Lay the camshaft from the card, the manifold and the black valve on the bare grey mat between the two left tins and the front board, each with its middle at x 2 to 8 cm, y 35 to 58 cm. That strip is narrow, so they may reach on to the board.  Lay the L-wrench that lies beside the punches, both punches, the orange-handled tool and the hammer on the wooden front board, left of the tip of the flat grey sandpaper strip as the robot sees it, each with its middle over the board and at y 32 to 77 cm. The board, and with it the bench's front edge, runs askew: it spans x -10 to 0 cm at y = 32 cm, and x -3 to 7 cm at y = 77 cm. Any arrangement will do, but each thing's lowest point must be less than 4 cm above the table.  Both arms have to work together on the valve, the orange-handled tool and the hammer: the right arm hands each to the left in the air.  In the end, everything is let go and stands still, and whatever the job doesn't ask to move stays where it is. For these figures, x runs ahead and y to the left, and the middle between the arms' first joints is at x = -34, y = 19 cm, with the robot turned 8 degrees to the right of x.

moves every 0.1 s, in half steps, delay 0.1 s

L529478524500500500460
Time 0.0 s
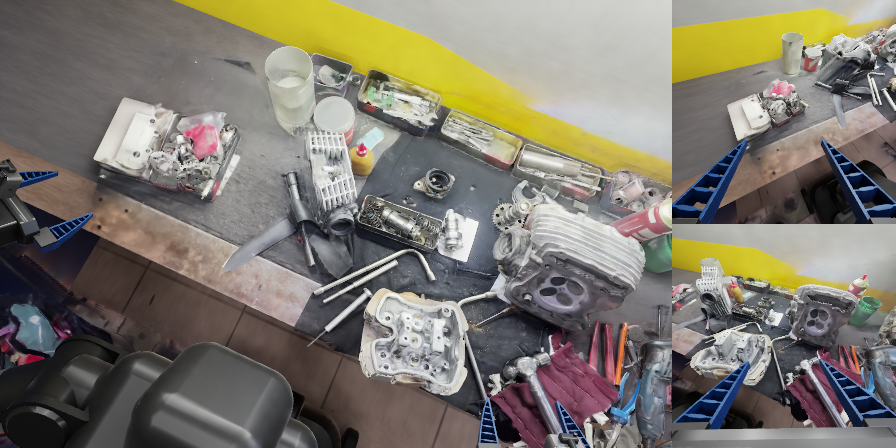C574 R565699235507558581600497494101e527697138 L380701323560558555568499426101e327697238

L557454546500500500460
L548462537501512493460
L527480520500520482460e499482522
L518486516500522476470e501492515
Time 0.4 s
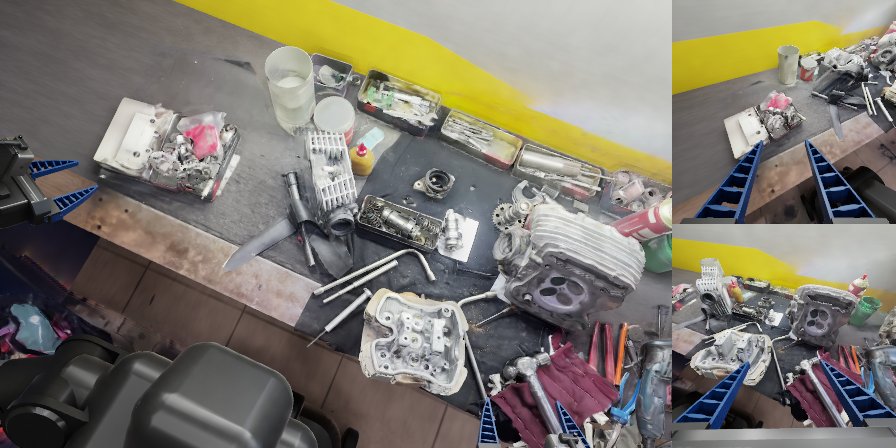C574 R565699235507558581600497494101e527697138 L389694329568553550561495421041e326692245

L516488515499522478486
L509492509499512487500
L504498503
hold
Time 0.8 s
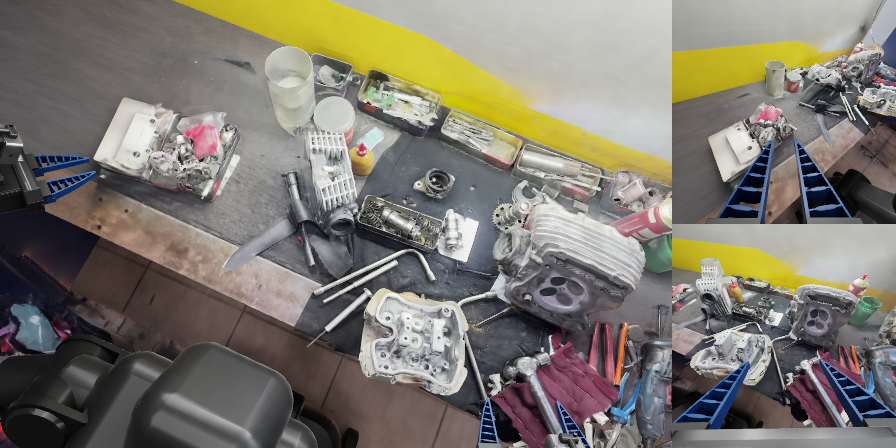C574 R565699235507558581600497494101e527697138 L391692331577547543553490416028e327692248

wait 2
Le500502500
L503502501498500496500e501508502
L504506503494498492500e500514504
L504508505492498488500e502520508
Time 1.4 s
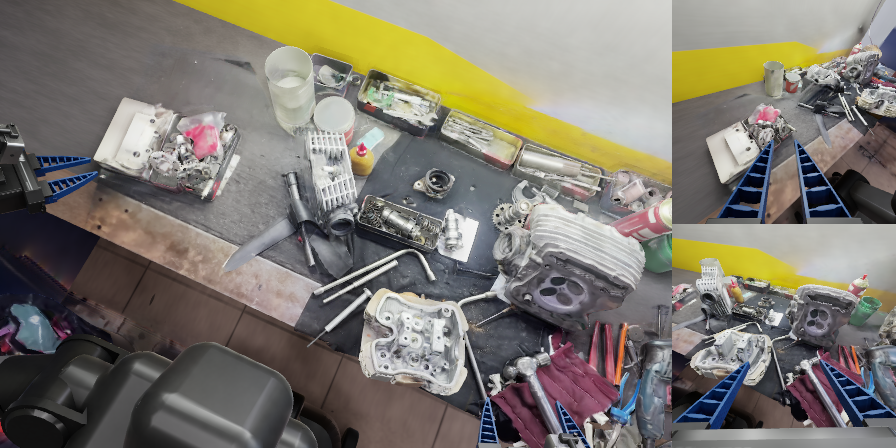C574 R565699235507558581600497494101e527697138 L392693331578546542553487416028e327693249

L510510507491498485500e503528512
L514512507487500482500e504534518
L519514509484500481500e507538523
L527518510483502477500e510544526
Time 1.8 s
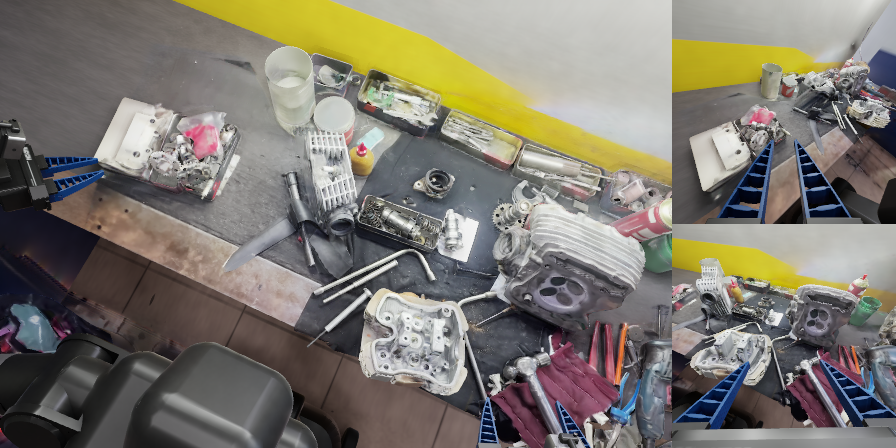C574 R565699235507558581600497494101e527697138 L395695333583540539551473419028e328699252

L536518510481504474500e513548532
L544520508477506473500e518550538
L554518508477510473500e523550544
L567518506475514474500e528550551
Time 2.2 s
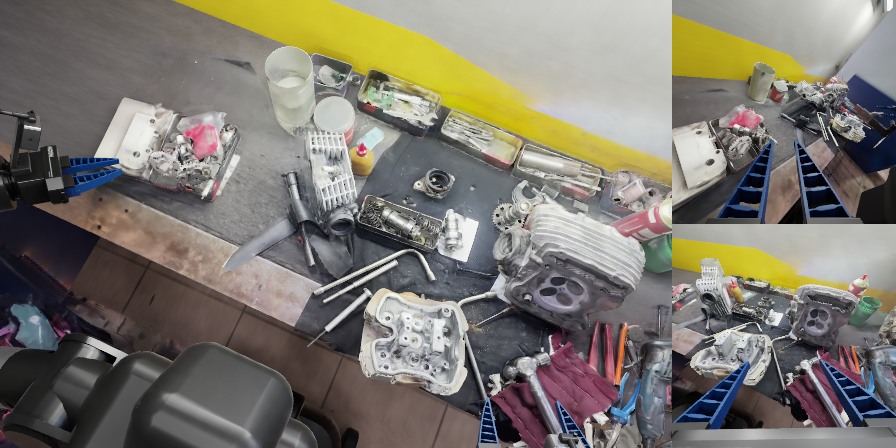C574 R565699235507558581600497494101e527697138 L403699335591529530541451423028e331709260

L579518503473516475500e535550556
L591514497471520476500e542548562
L603510489470524479500e549544567
L613506482470530483500e556536573
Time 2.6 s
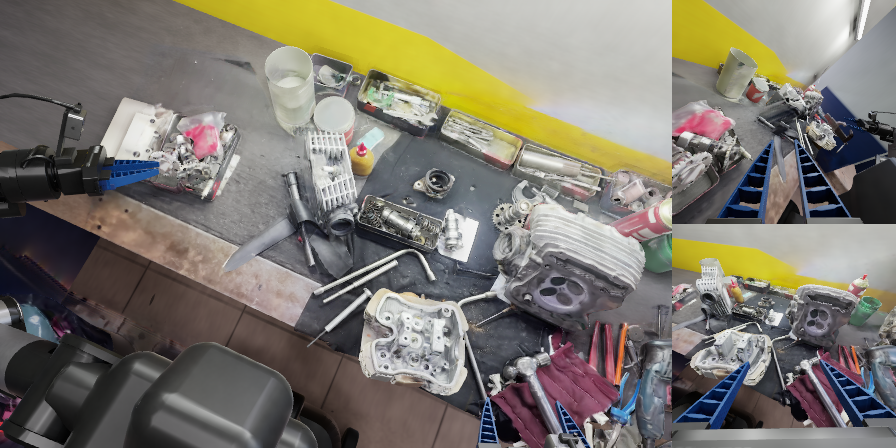C574 R565699235507558581600497494101e527697138 L421703334598517512521430432028e339718272

L623502471470534488500e563530579
L630498461472536491500e571522577
L634494446474538497500e576514577
L635494435475540503500e582502576
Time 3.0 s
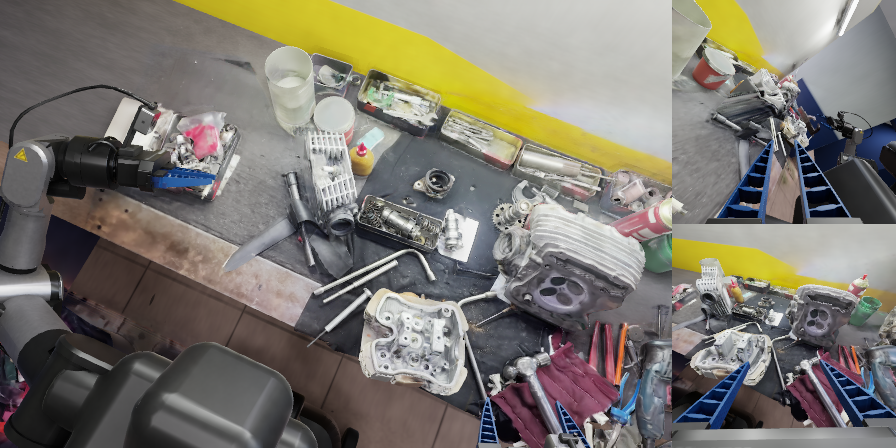C574 R565699235507558581600497494101e527697138 L447703327598511485501415447028e353723287

L633492420477542508500e588490576
L629494408483544515500e594480573
L621498399487544519500e596468568
L610504391492542526500e597458561
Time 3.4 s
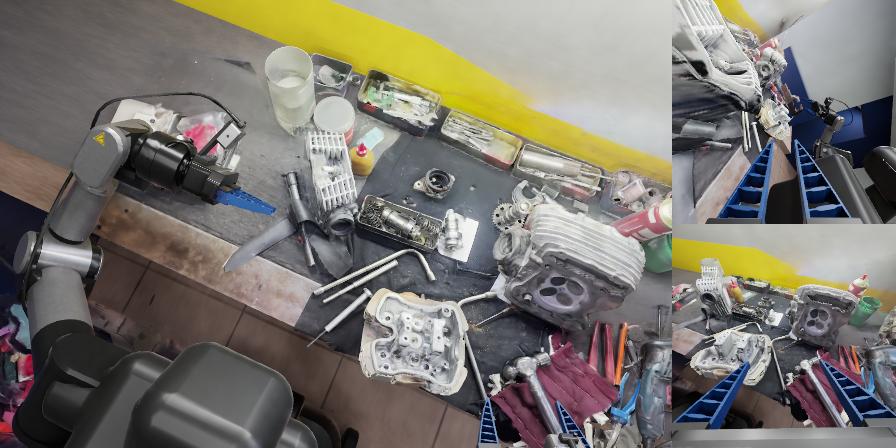C574 R565699235507558581600497494101e527697138 L473703309588515454496408461028e371719301

L597512386497538532500e597450552
L582520387503536534500e596442544
L567530393507532539500e593434534
L554538399512528541500e592428526
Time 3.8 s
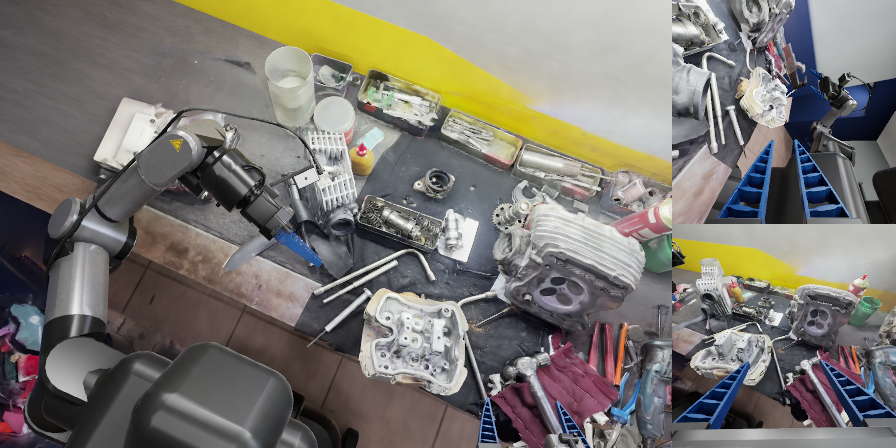C574 R565699235507558581600497494101e527697138 L490707286567535434510408462028e390709310

L542544410517524541500e587424517
L531552424522520543500e581422508
L520556440527514543500e577422499
L510558456529510539500e567424493
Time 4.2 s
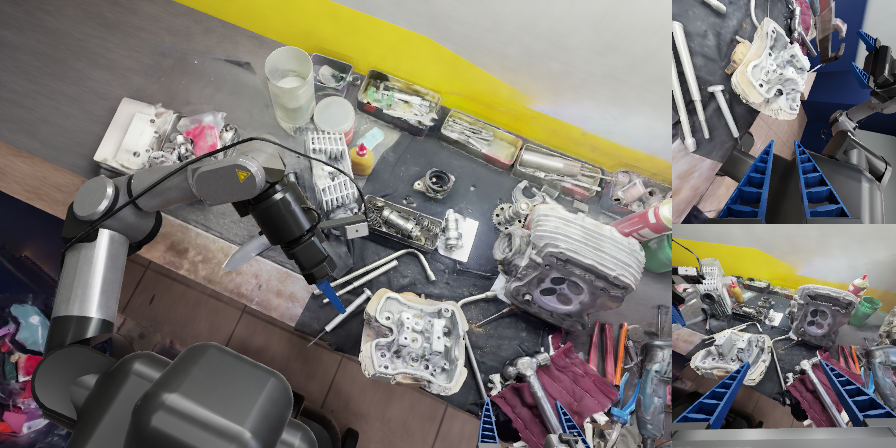C574 R565699235507558581600497494101e527697138 L497717270543561433531421448028e406694312

L502556472530506537500e559426485
L499554487531502534500e555430481
L496548502532500531500e549434477
L494542511531496529500e544438475
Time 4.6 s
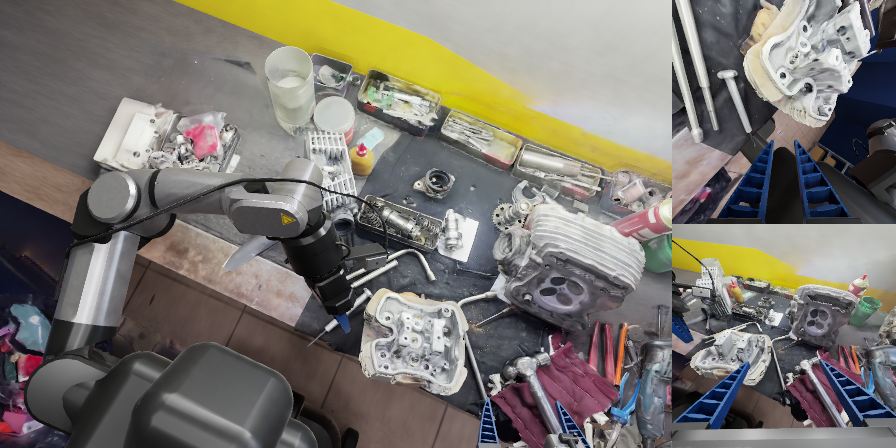C574 R565699235507558581600497494101e527697138 L497728267524582448547443432028e417680309

L493534519531494523500e536444474
L491528524529494520500e528452476
L492522526526494517500e527458477
L494516525522496514500e523464478
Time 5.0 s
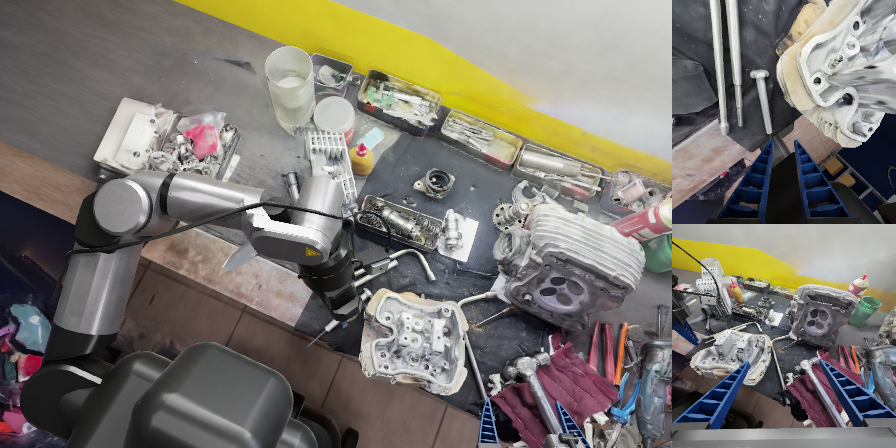C574 R565699235507558581600497494101e527697138 L495734271512593466558465426028e423670305

L495512522519496511500e516472482
L496508515514496507500e511480486
L498504510508498503500e506488493
L500502504e503496496
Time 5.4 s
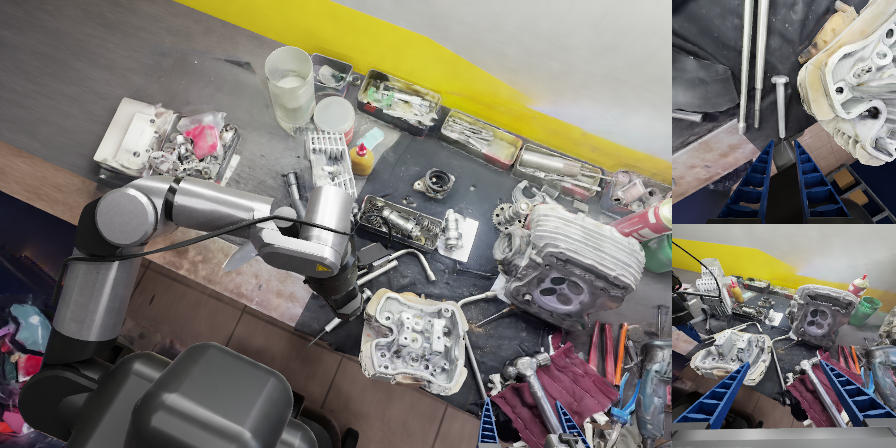C574 R565699235507558581600497494101e527697138 L494736275508597475561475425028e426666302

hold
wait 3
L515528504e513516499
L540580510499498498500e533548500
L539596508496500497500e535558499
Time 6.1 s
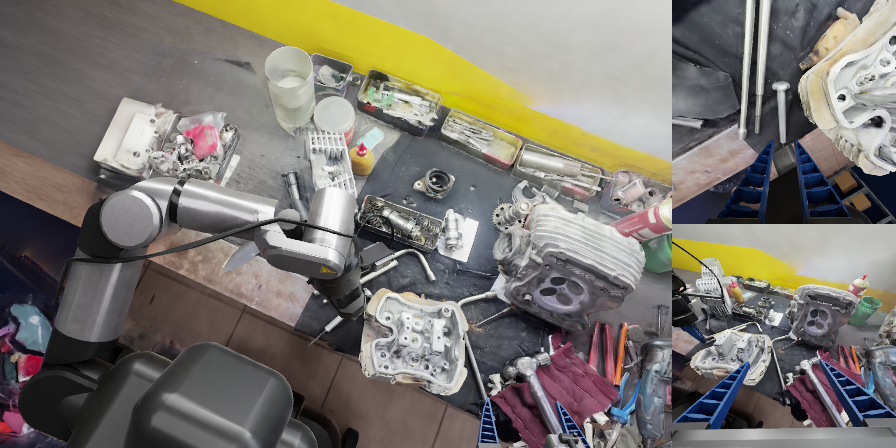C574 R565699235507558581600497494101e527697138 L499743276510597476561475425028e428668302

L514556502e516532501
L503512501
hold
hold
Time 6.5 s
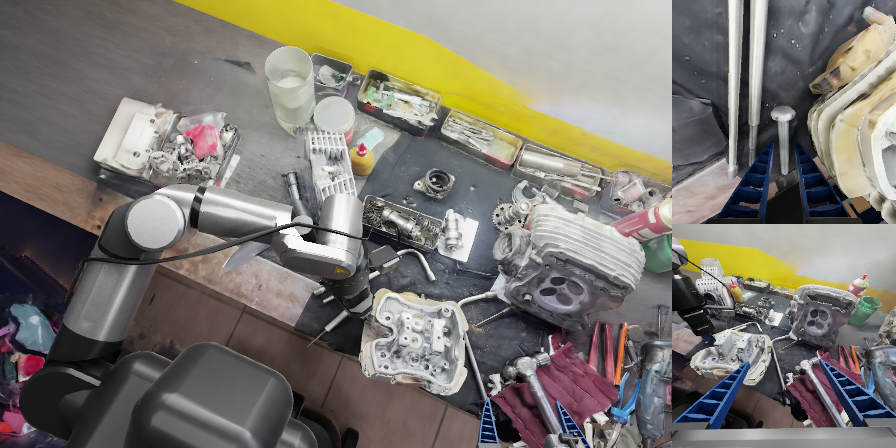C574 R565699235507558581600497494101e527697138 L501750276510596474561474425027e431673302

hold
L500502500500498500495
L500504500500498500495
L500504500500500500475
L500502500500500500477
L497502499500500500489
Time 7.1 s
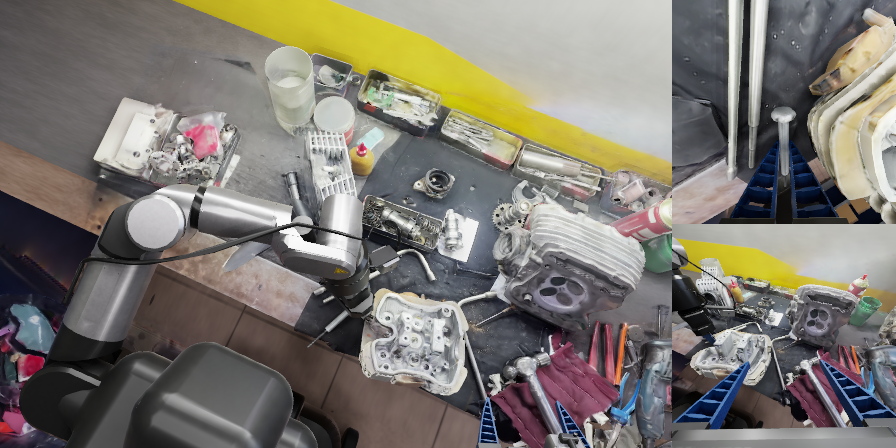C574 R565699235507558581600497494101e527697138 L501750276510596474561474425012e431673302

L497502499500500500489
L499502498501500502489
L488500499501498502490
L477498498500494500490
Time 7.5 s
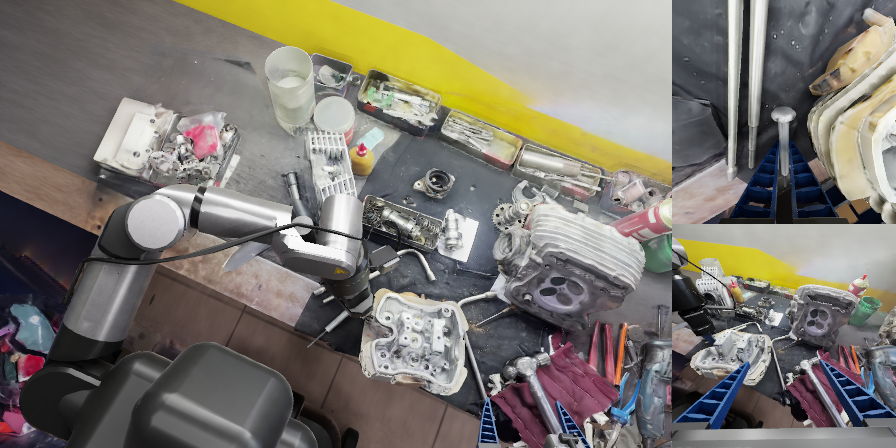C574 R565699235507558581600497494101e527697138 L501750276510596475561474426012e430673302

L475498498e478476506
L484496499e487476500
L461462507501514502490
L440426513500530500490
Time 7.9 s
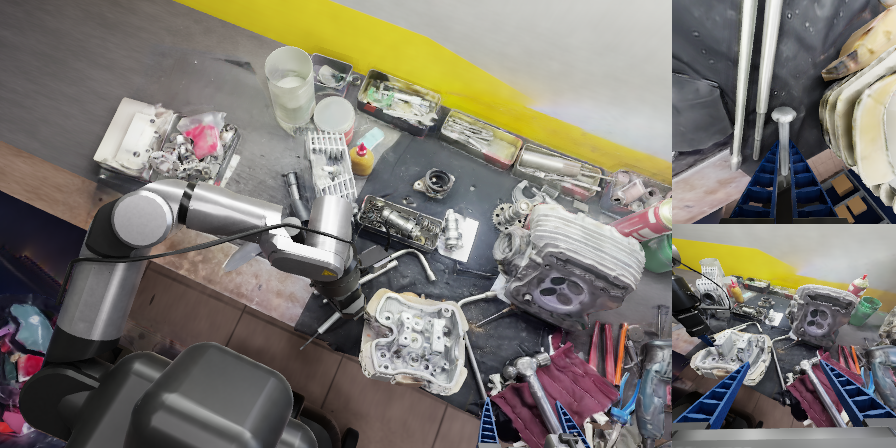C574 R565699235507558581600497494101e527697138 L494748276508596474560475424012e424668304

L429416527508530489490
L422426536517524479490
L418432541520524477490
L419434540520526477490
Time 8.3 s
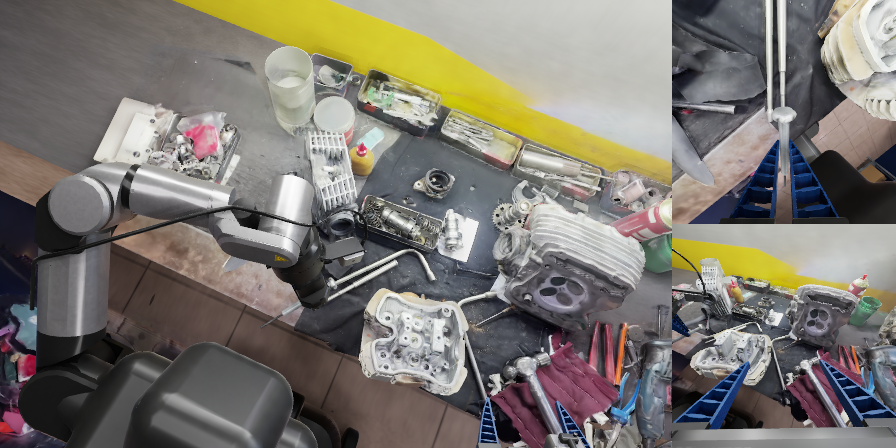C574 R565699235507558581600497494101e527697138 L478733283514597481541477412012e405661306

L420436537520526477490
L420438537520524477490
L420438537520524477490
L418440538518524478490
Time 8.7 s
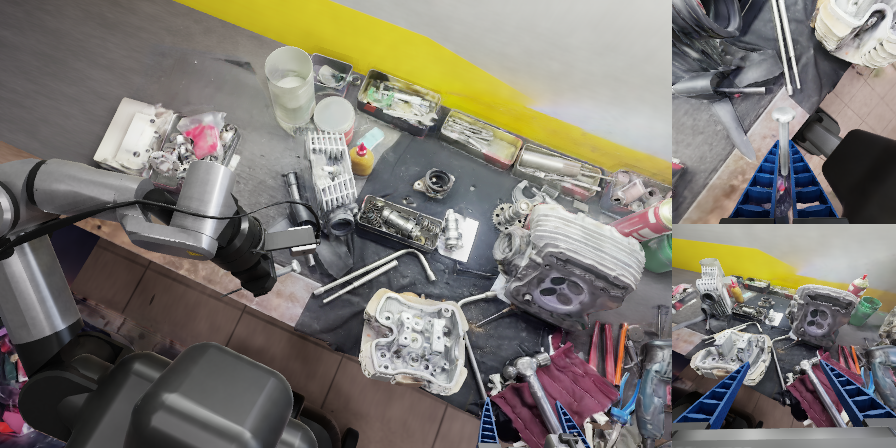C574 R565699235507558581600497494101e527697138 L461720291527596491519486403012e379657302

L418440536518524476490
L419442536518522476490
L453466522511510486490
L487488506
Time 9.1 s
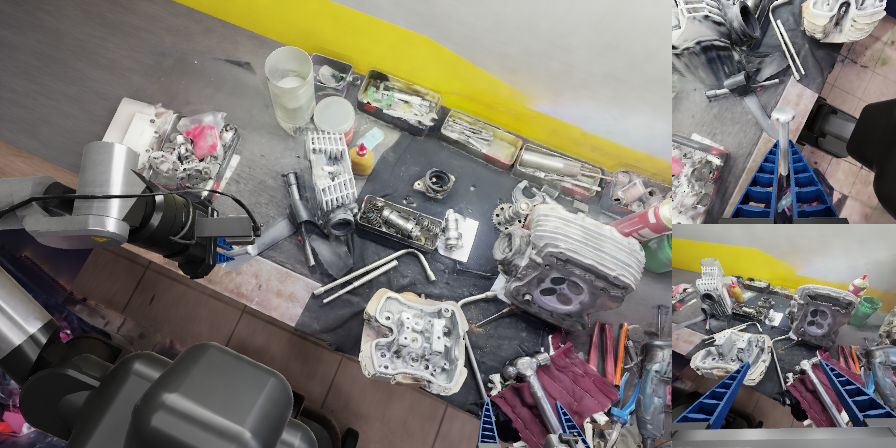C574 R565699235507558581600497494101e527697138 L446710298540592497503496400012e359658294

hold
hold
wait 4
L487522510503504507490e501502502
L448576531513516523490e497508504
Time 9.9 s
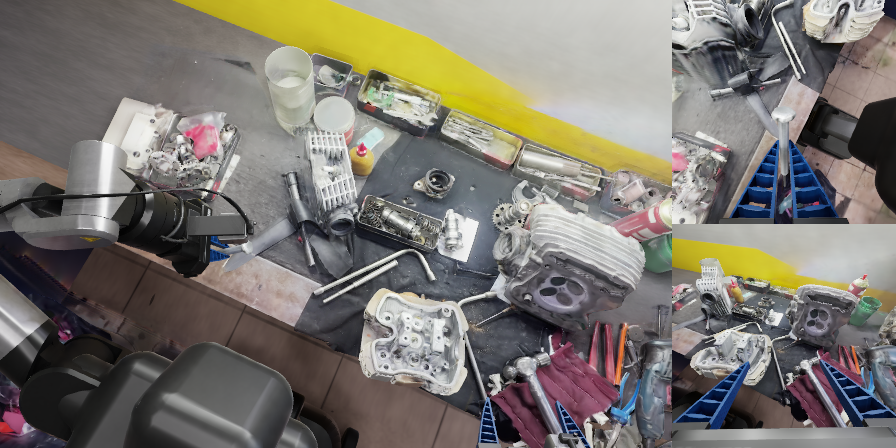C574 R565699235507558581600497494101e527697138 L446711299539592498502497400012e357659293

L400636545519530544490e493514503
L359666538517540556490e491518504
L346656519511548557490e487520501
L361622501502544547490e489518501
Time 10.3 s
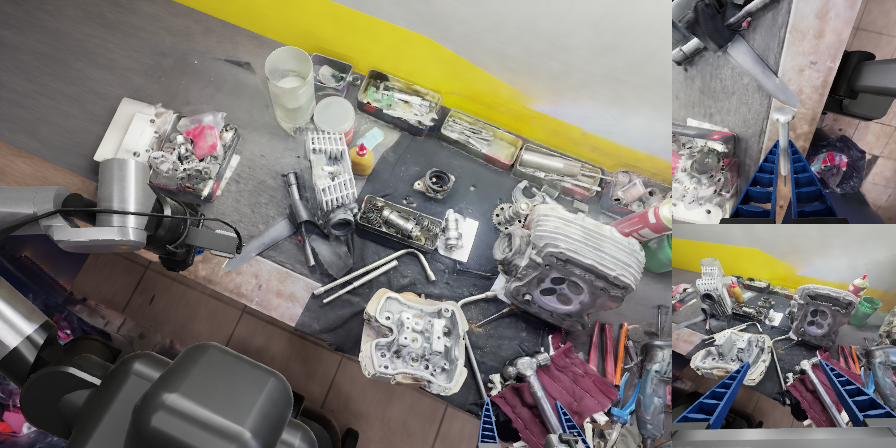C574 R565699235507558581600497494101e527697138 L421740307505600505471507404012e356661294

L408572492499530531490e494512501
L459528493498512514490e498504501
L490506498
hold
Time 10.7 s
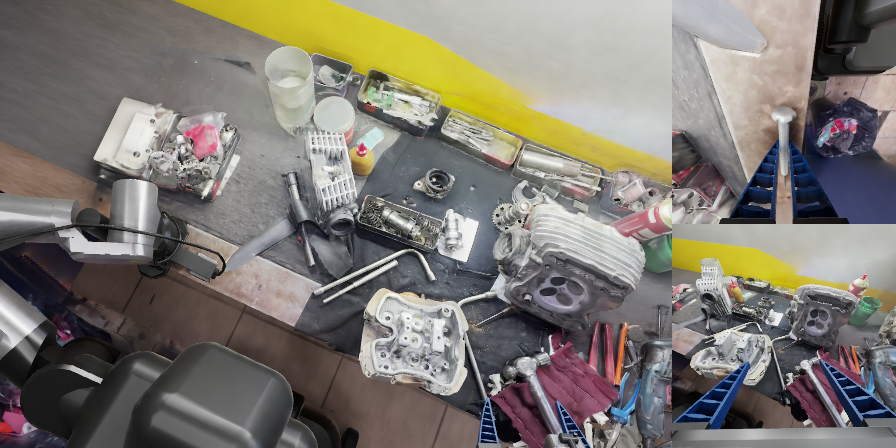C574 R565699235507558581600497494101e527697138 L409749306492600505459501409012e355663294

hold
hold
L498500501500500500514
L498500501500500500513
L500500500500500500510
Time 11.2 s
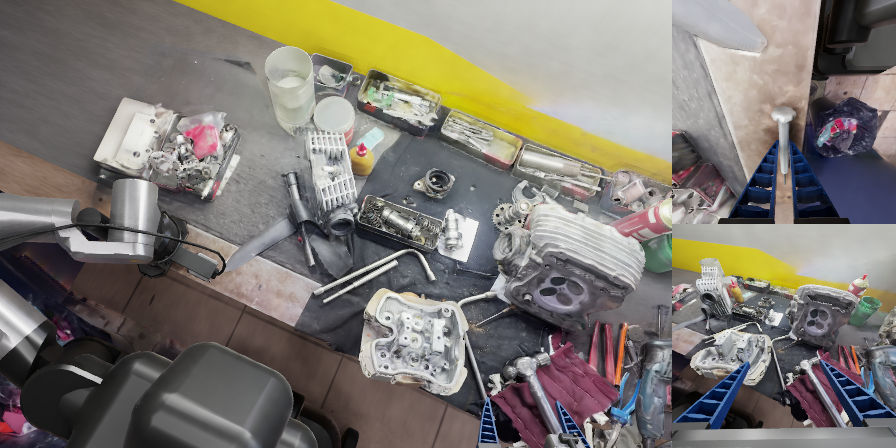C574 R565699235507558581600497494101e527697138 L409749306492600505458501409022e355663294

hold
hold
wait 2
L536478488
L572454475
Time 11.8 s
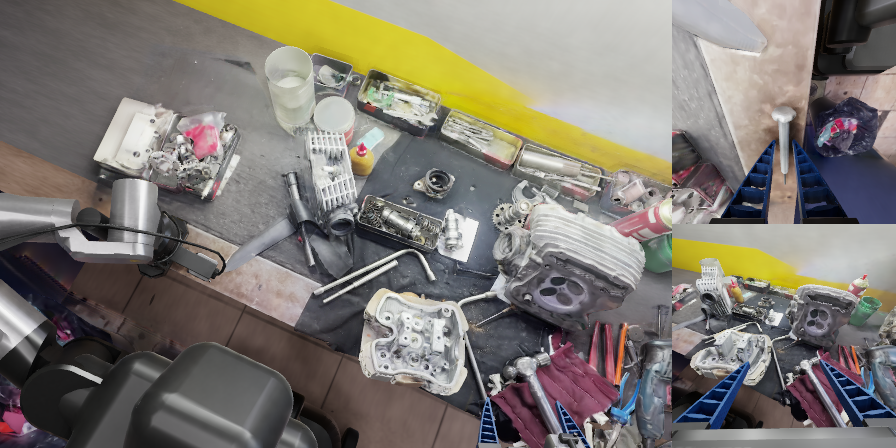C574 R565699235507558581600497494101e527697138 L411748304491600504460500409023e358662295

L586444475505494491500
L580446478507486486500
L578448479507482486495
L581448480506482484495
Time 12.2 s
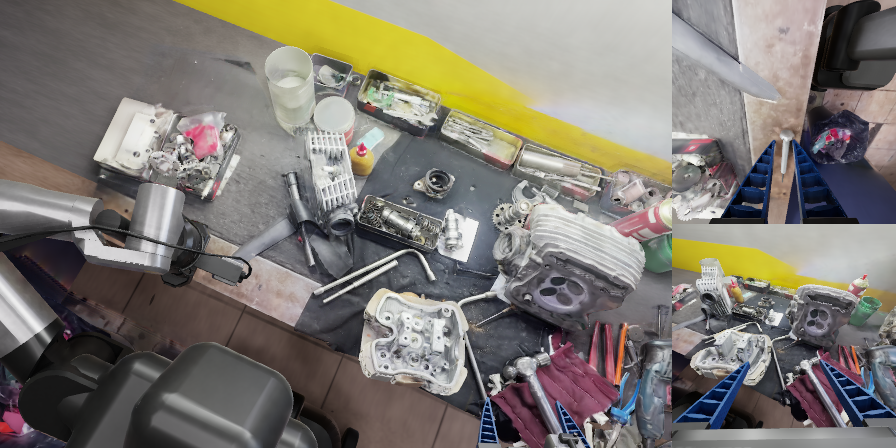C574 R565699235507558581600497494101e527697138 L428737299498600506469505405022e368657298

L579448481506484484500
L578448479508484483500
L547470487505492491500
L515490495
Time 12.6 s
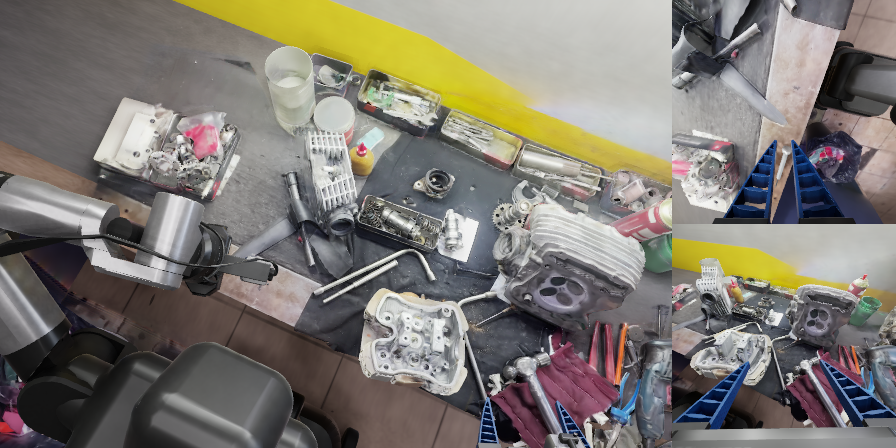C574 R565699235507558581600497494101e527697138 L442728295507599511480512403019e375653299

hold
hold
hold
L508498503499498498500e505500502
L531498505498490496500e524500509
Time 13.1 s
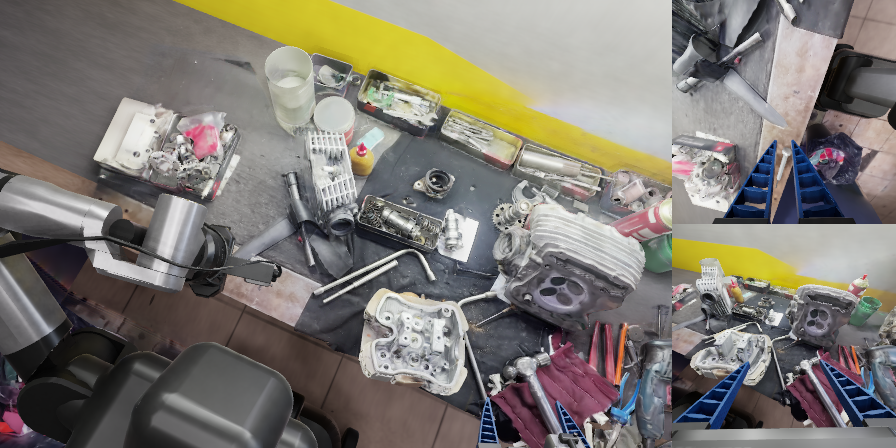C574 R565699235507558581600497494101e527697138 L442728296507599510481511403019e378652300

L561496507497480495500e553500515
L587498508497474495500e580502520
L607502503495470494500e600508520
L621508494492466493500e611516514
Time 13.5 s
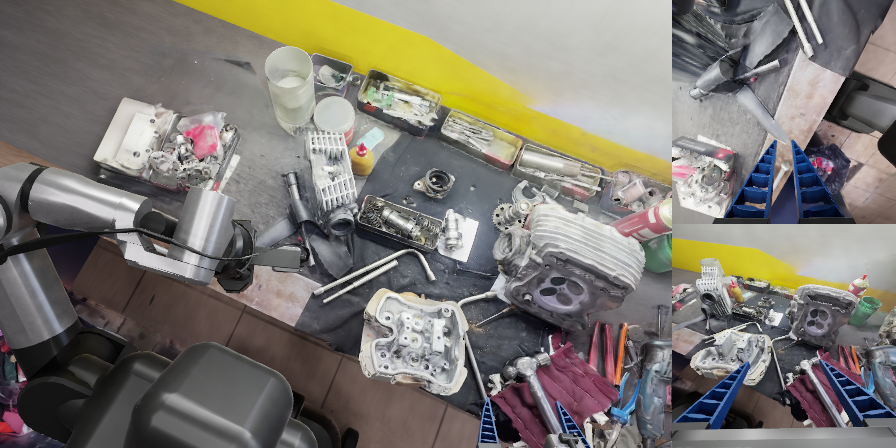C574 R565699235507558581600497494101e527697138 L459727297509599509500510400019e392653302

L630516485490462493500e618522507
L629524475490460493500e618528498
L621530466490462493500e610534490
L606532462489466496500e597536485
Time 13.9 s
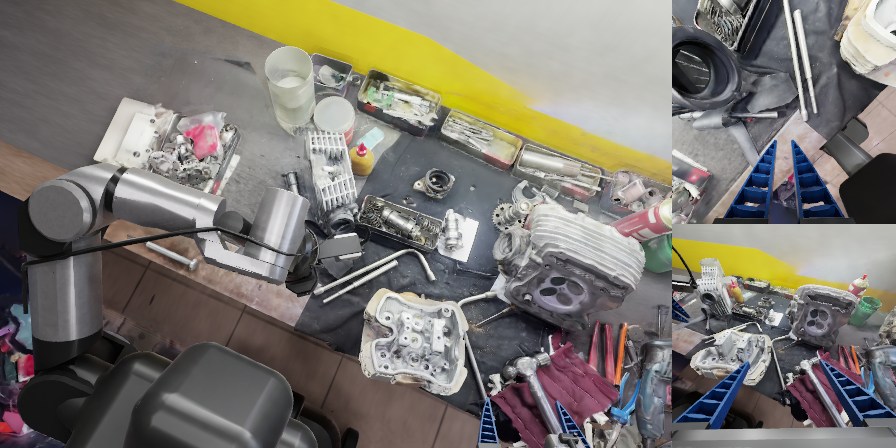C574 R565699235507558581600497494101e527697138 L485732293511599506530502405019e414658302

L586530462490470498500e582534482
L564524468492478497500e560526483
L537516480495488498500e534516488
L516508492e514508496
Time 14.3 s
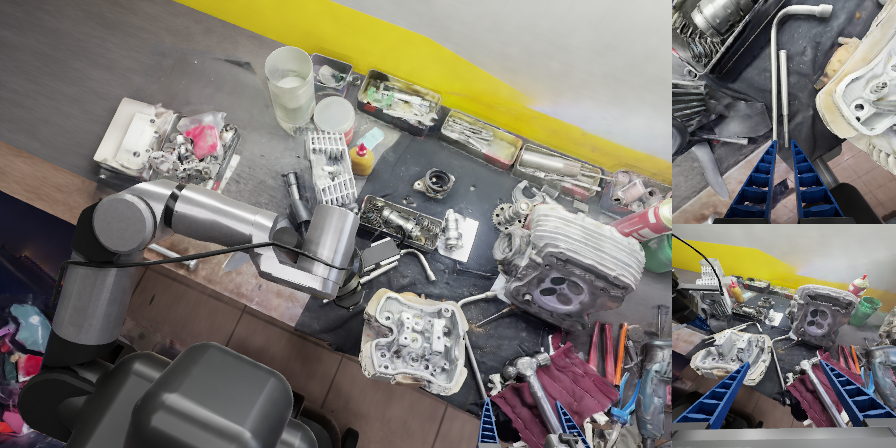C574 R565699235507558581600497494101e527697138 L499736286512599503545497411019e428662300

L504502498
hold
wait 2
L516530506e517520499
L540586519497500504500e544554495
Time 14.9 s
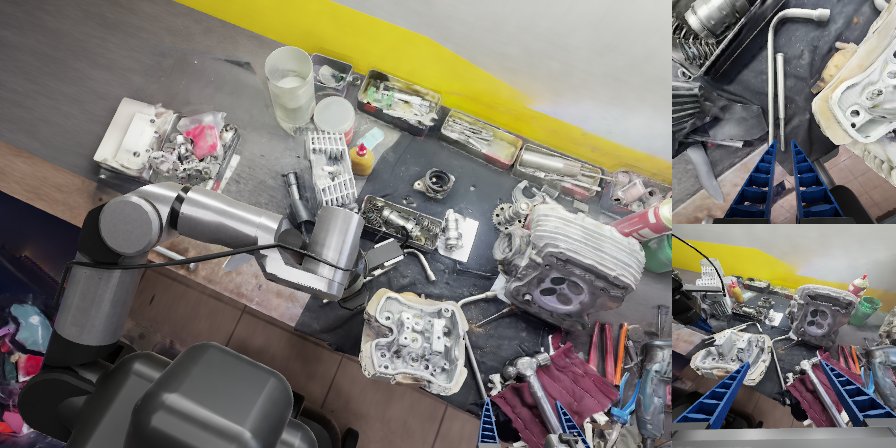C574 R565699235507558581600497494101e527697138 L501738287513599503546496411019e431665299

L538604520498500505500e549562492
L514560511e524534495
L503514501
hold
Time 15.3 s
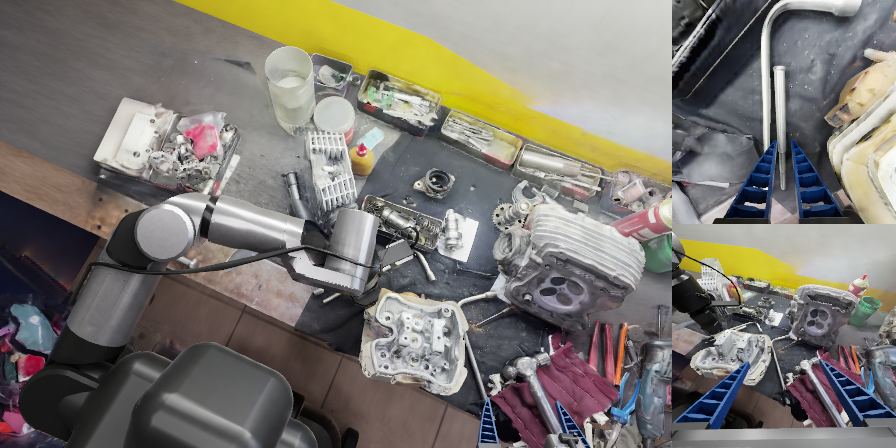C574 R565699235507558581600497494101e527697138 L505751289511599502546497411019e436672298

hold
hold
L501502502500500500481
L501502502500500500481
L501504497500500500490
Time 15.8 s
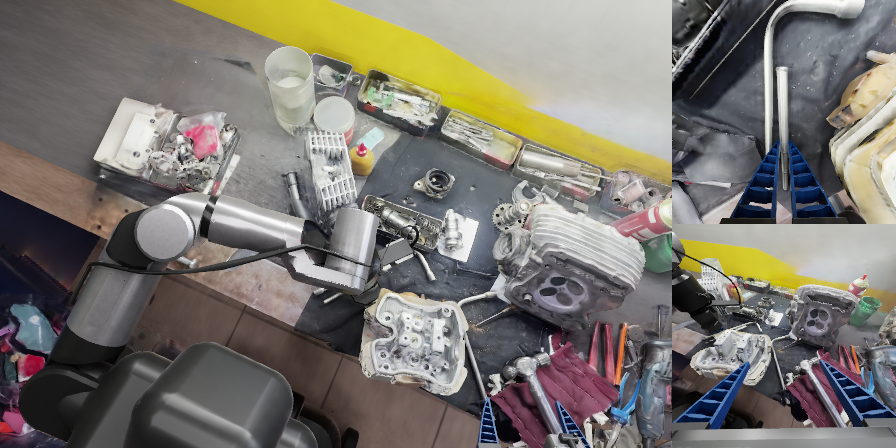C574 R565699235507558581600497494101e527697138 L505751290511599502547497412011e436672298

L501504497498500501490
L501502497498500501490
L468470493500518500490
L435438488500534500490
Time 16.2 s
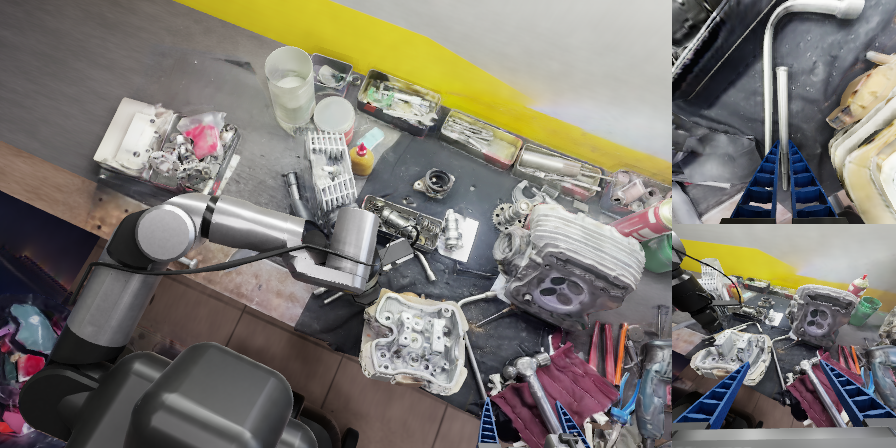C574 R565699235507558581600497494101e527697138 L503750289510599501542497409011e432670300

L417426506501532493490
L414432520503528488490
L415440526502530486490e379460526
L422446523501534484490e379468515
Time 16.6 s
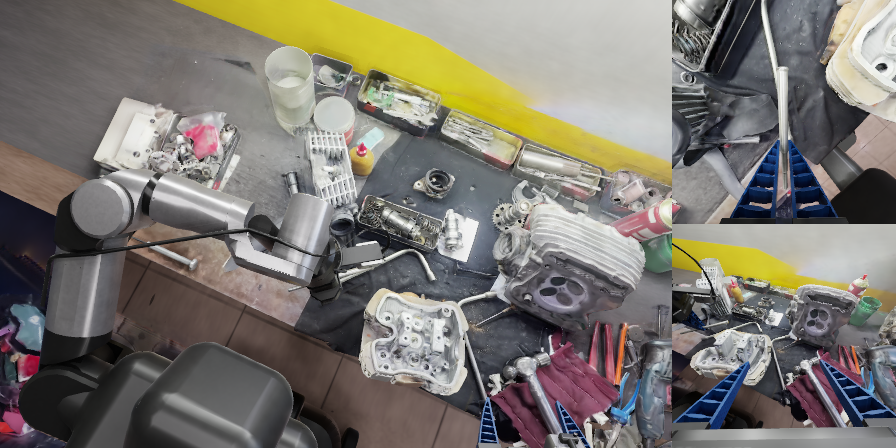C574 R565699235507558581600497494101e527697138 L485736291517599498518495402011e413663305

L429450529505532482490
L435452526503532483490
L439456526501532484490
L442458527503532483490
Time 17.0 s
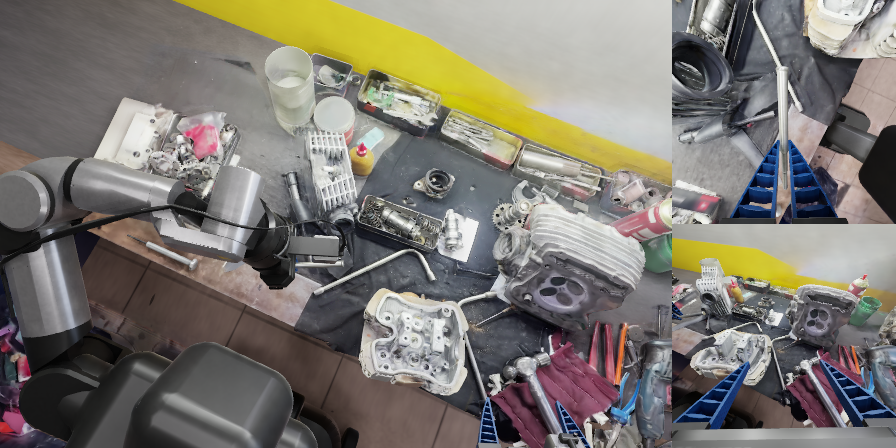C574 R565699235507558581600497494101e527697138 L472726297528596495492497400011e390660306

L445460528503532483490
L445460528501532484490e416498477
L447462529501532484490e426496473
L451462532503530483490
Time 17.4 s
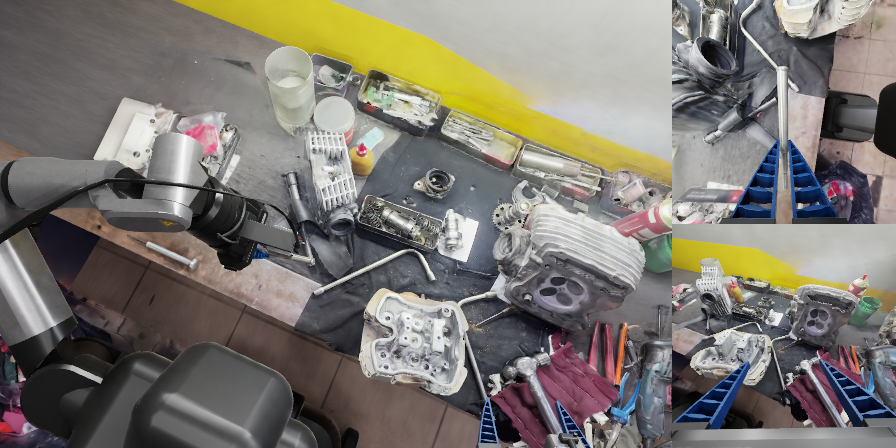C574 R565699235507558581600497494101e527697138 L460718302537592488465502406011e374661304

L472478520502514490490
L493492508
hold
hold
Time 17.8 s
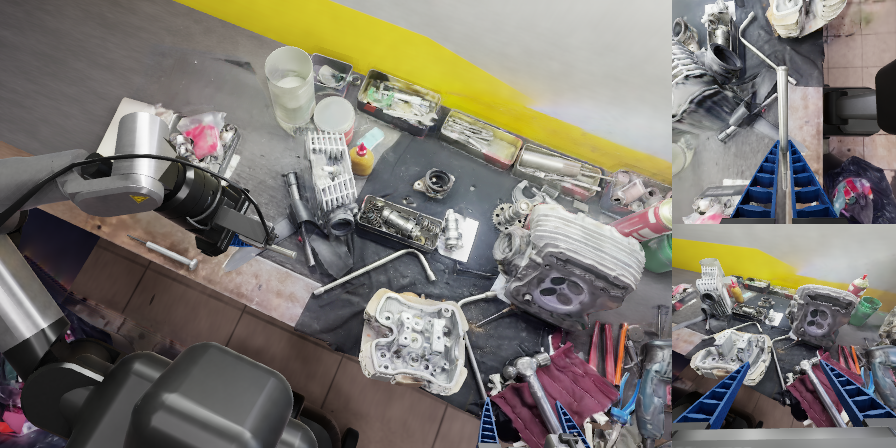C574 R565699235507558581600497494101e527697138 L457715304540591486460504409011e367662301

L480516514502500504490e492502497
L426560546505498515490e468508488
L357614571508496532490e443514473
L301642565504498542490e429518462
L282636534496500544490e428518454
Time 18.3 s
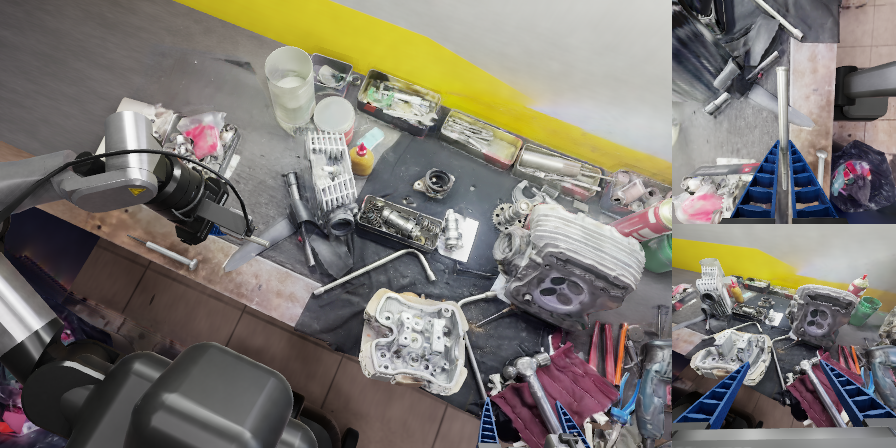C574 R565699235507558581600497494101e527697138 L431735316522597491459501409011e359664297

L303610504492500535490e438514456
L369568489492500521490e458510467
L447528490495500509490e485504487
L489506496
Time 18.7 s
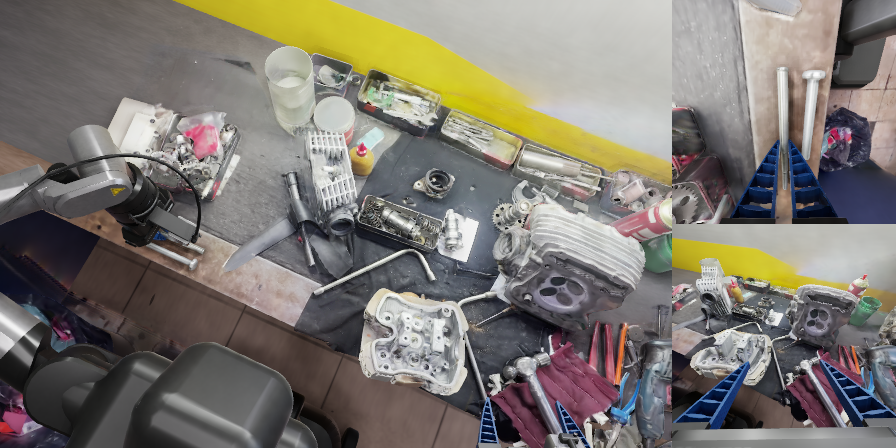C574 R565699235507558581600497494101e527697138 L403750316505599487459490409011e349666290

hold
hold
hold
R500500500500500500460 L500498500500500500514
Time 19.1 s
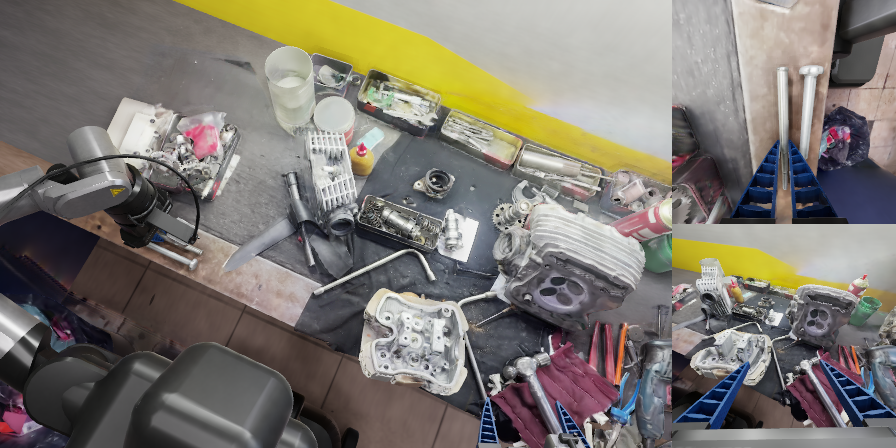C574 R565699235507558581600497494101e527697138 L403750316505599487459490409011e349666290

R500500500500500500460 L500500500500500500513
R500500500500500500460 L500500500500500500509
R500500500500500500474
R500500500500500500487
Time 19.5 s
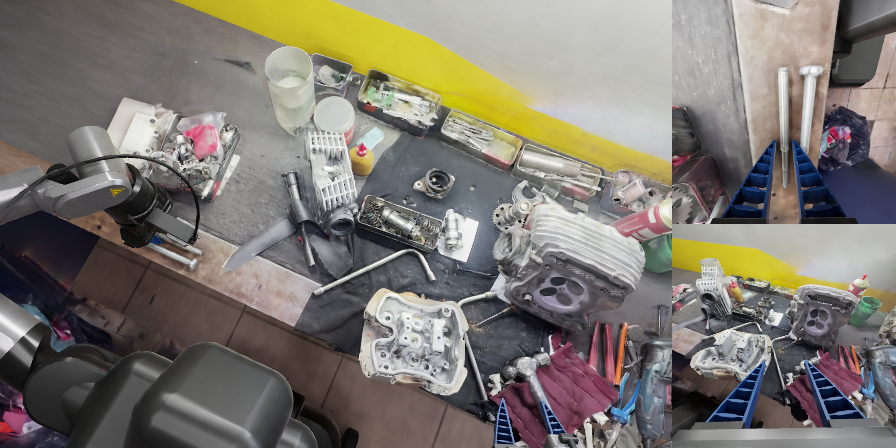C574 R565699235507558581600497494046e527697138 L403750316505599487459490409022e349666290

hold
hold
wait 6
L519486498
L540472495
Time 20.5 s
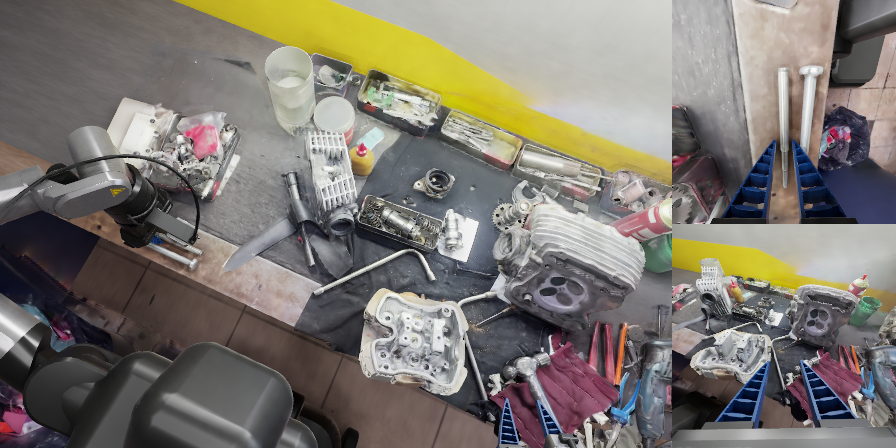C574 R565699235507558581600497494043e527697138 L404749316505599486459489409022e349666290

L547468498499502485500
L539470499500502471500
L531472501500500467540
L532472498498500468540
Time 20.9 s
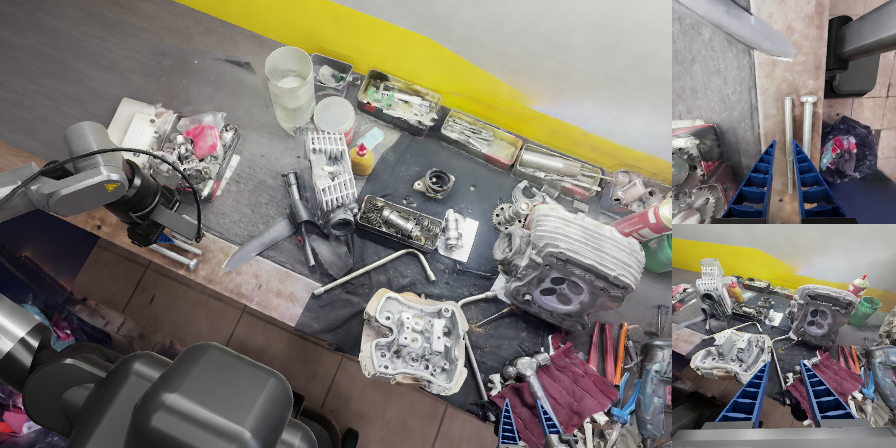C574 R565699235507558581600497494043e527697138 L413743315521597486456496410036e348665288

L530472497497500466526
L530472499499500465507
L528472498498500468500
L528470498498500468500
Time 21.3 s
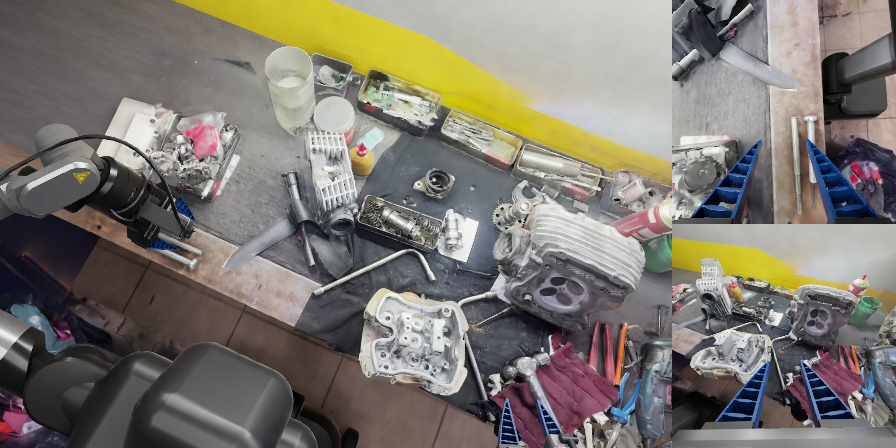C574 R565699235507558581600497494043e527697138 L420737314544588484455506411061e343665283

L513484500498498481500
hold
hold
hold
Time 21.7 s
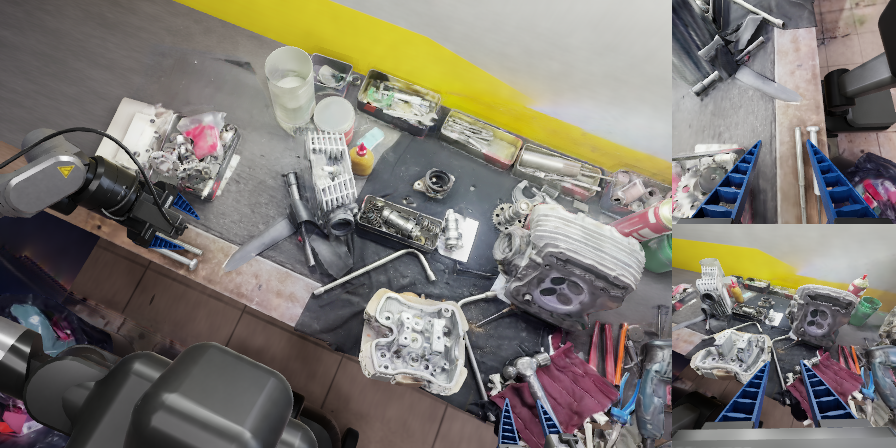C574 R565699235507558581600497494043e528695138 L422735314552584483456509411061e342666280

hold
R507506501495500498500e505490502
R525520502481496493500e519462507
R547542502465492487500e537428518
R563566502450486484500e552406535
R569586501440482484500e562398557
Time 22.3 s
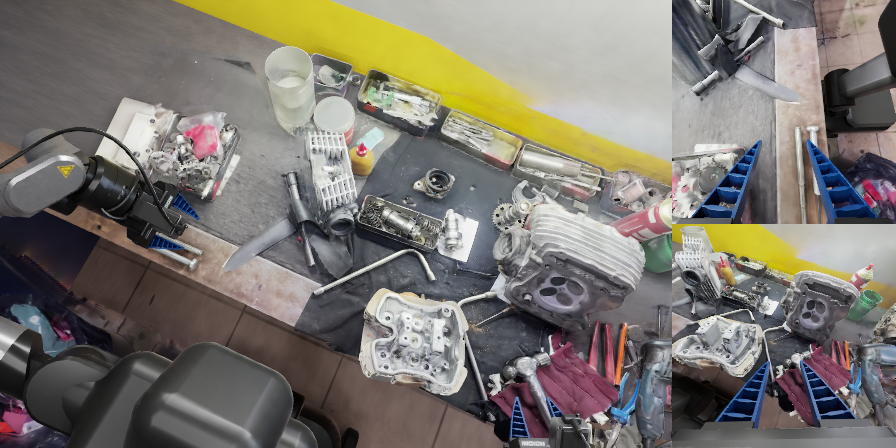C574 R574707235509573568599486501043e534685143 L422735314552584483456509411061e342666280

R568600499437478488500e569406576
R559610494438476491500e565424587
R548606489444478493500e558448586
R532590487454480497500e546470574
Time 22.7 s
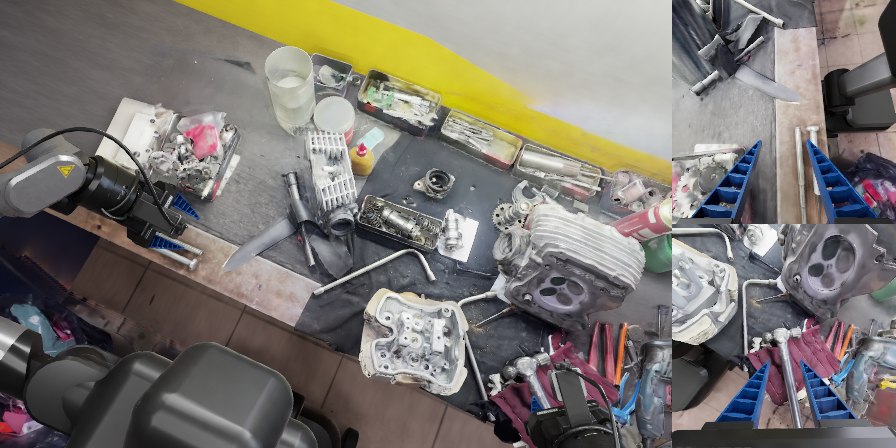C574 R587727234509594532595483525043e546670156 L422735314552584483456509411061e342666280

R516558492471486500500e530486550
R506526495487496501500e512496521
R503506496
hold
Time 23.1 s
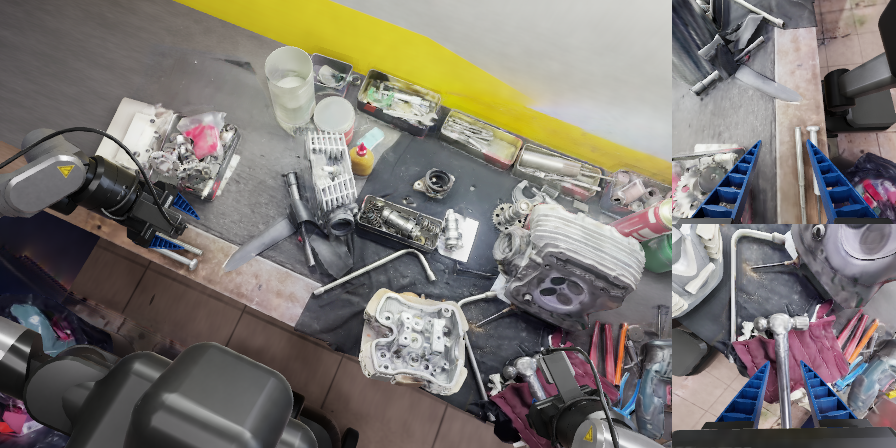C574 R589734233507598521594486532043e550667164 L422735314552584483456509411061e342666280

hold
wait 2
R502524495498496501500e500500500
R507564486496492502500e501502502
R506574480495494503500e503504501
